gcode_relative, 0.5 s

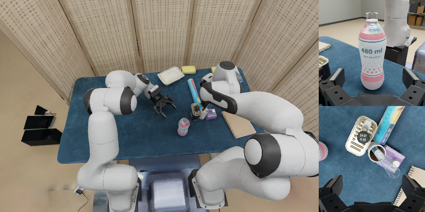R 403 -302 224, 1 2 -100, 54 -84 -1, 85. L 404 -64 137, -74 -63 -26, -65 76 0, 85. Camera -143 17 1159, 51 -1 -86, -7 -100 -3

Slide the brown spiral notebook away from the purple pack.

T1 G91 G1 X-19.9 Y-48.1 Z-14.8 A-0.1 B-0.2 C-20.6 S85.0
